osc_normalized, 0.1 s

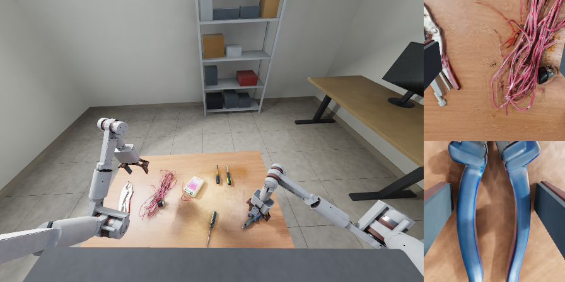R 386 -199 11, 0 0 -100, 74 67 0, 59. L 527 401 188, 1 0 -100, 1 -100 0, 78. Base. Camera 114 0 816, 71 3 -70, 1 -100 -3

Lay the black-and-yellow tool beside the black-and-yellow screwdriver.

[-0.005, -0.011, 0.046, -0.008, 0.012, 0.000, -0.55, 0.000, 0.000, 0.000, 0.000, 0.000, 0.000, -1.00, 0.000, 0.000, 0.000]
